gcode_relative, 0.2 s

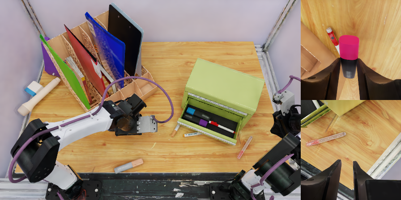R 207 -441 147, 47 35 -81, 59 -81 -1, 21. L 235 126 72, 26 -16 -95, -97 -3 -26, 27. Camera -167 7 972, 51 1 -86, 2 -100 -1

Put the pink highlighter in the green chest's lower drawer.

T1 G91 G1 X0.0 Y0.0 Z0.0 A0.0 B0.0 C0.0 S21.5
T2 G91 G1 X4.0 Y-26.4 Z6.9 A-0.7 B-0.7 C-2.7 S0.0
